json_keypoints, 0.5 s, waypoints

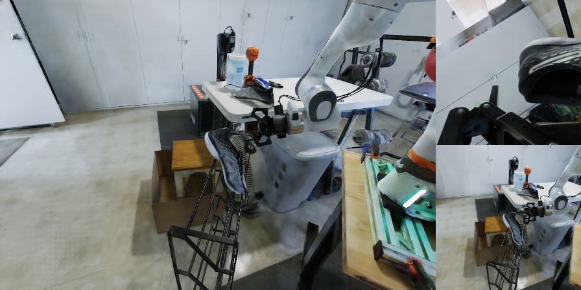R 564 63 23, 87 44 -21, -39 36 -85, 87. Camera 339 676 370, 40 -73 -55, -86 -50 4
{"arm": {"points": [459.5, 10.6, 48.8, 585.3, 43.6, 68.5, 543.3, 82.7, -22.4]}}

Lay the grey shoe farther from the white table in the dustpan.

{"arm": {"points": [494.4, 37.9, 47.0, 617.8, 78.1, 68.6, 575.9, 112.2, -24.6]}}
